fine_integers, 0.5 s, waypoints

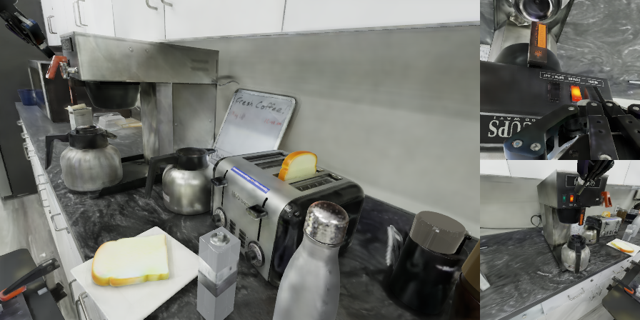R 334 389 391, 62 11 -78, -14 99 2, 0. Camera 123 -470 387, 74 57 -35, 63 -77 9
33359,38950,39091,-1647,24587,904,0

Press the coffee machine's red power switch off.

33962,39278,39516,-1857,24411,666,0
